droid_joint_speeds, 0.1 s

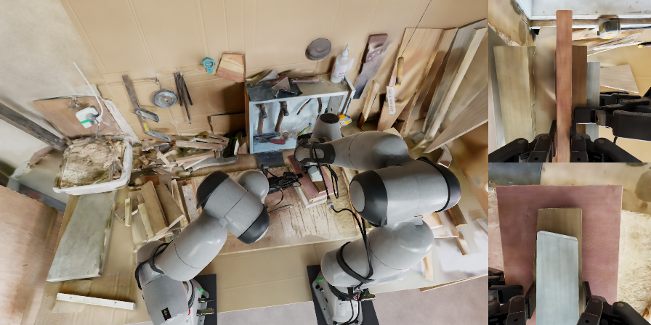R joints 2 0 0 -142 0 141 -11, 472 -287 126, 0 0 -100, 21 -98 0, 53. L joints -68 43 30 -125 -149 95 65, 451 -233 107, 23 -97 -3, 1 -3 100, 17. Camera -153 49 1174, 55 -2 -83, -8 -100 -2

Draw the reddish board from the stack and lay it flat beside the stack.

[0.00, 0.00, 0.00, 0.00, 0.00, 0.00, 0.00, 0.86, 0.00, 0.00, 0.00, 0.00, 0.00, 0.00, 0.00, 1.00]
